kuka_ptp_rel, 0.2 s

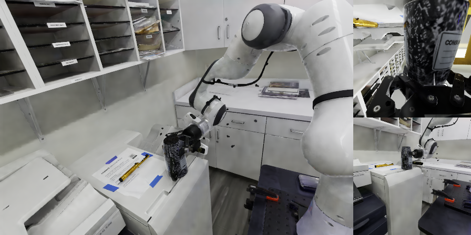R joints -52 38 18 -117 61 85 -152, 490 -23 113, 17 98 4, -98 17 3, 79. Camera 174 403 518, 48 -75 -45, -87 -48 -12

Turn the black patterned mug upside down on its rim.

PTP_REL {A1 -1.24, A2 0.94, A3 1.37, A4 0.36, A5 -1.01, A6 0.61, A7 0.35}
GRIP(39.5)
